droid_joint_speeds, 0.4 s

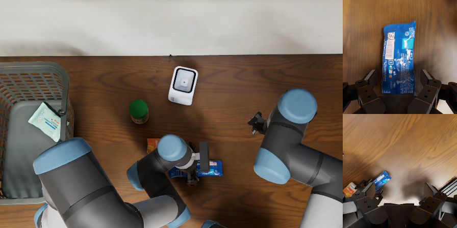R joints -205 -117 115 -88 -91 17, 328 -260 349, 0 -2 -100, -67 -74 2, 85. L joints -237 -70 138 -171 -100 31, 321 -75 30, -2 -29 -96, -100 -1 2, 74. Camera 44 9 1412, 32 0 -95, -1 -100 0

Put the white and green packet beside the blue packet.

[0.00, 0.00, 0.00, 0.00, 0.00, 0.00, 0.00, 0.29, -0.63, -0.06, 0.72, -0.10, 0.41, 0.01]
